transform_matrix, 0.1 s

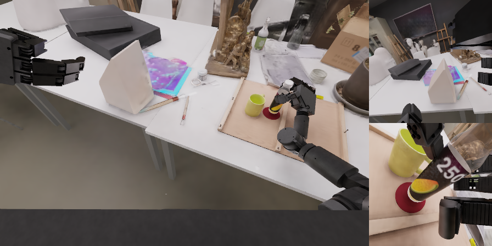R 680 -450 136, 59 50 -64, -65 76 -2, 35, tips -59 -72 131, -70 -116 136, -43 -128 132, -6 -90 64. L 452 378 476, 83 31 -46, 31 -95 -6, 129, tips -61 48 147, -95 192 126, -74 219 119, -11 105 32. Base. Camera 58 -3 722, 61 1 -79, 1 -100 -1
right matrix: -0.472 -0.655 0.591 0.680 -0.426 0.756 0.497 -0.450 -0.772 -0.017 -0.636 0.136; gripper: 0.035; thumb: -0.059 -0.072 0.131; index: -0.070 -0.116 0.136; middle: -0.043 -0.128 0.132; ring: -0.006 -0.090 0.064
left matrix: 0.454 0.314 0.834 0.452 0.093 -0.948 0.306 0.378 0.886 -0.061 -0.459 0.476; gripper: 0.129; thumb: -0.061 0.048 0.147; index: -0.095 0.192 0.126; middle: -0.074 0.219 0.119; ring: -0.011 0.105 0.032
base: 0.000 0.000 0.000

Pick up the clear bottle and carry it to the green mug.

right matrix: -0.472 -0.656 0.588 0.681 -0.429 0.754 0.497 -0.449 -0.770 -0.018 -0.638 0.133; gripper: 0.000; thumb: -0.059 -0.071 0.132
left matrix: 0.452 0.314 0.835 0.452 0.095 -0.947 0.306 0.378 0.887 -0.059 -0.458 0.476; thumb: -0.062 0.047 0.147
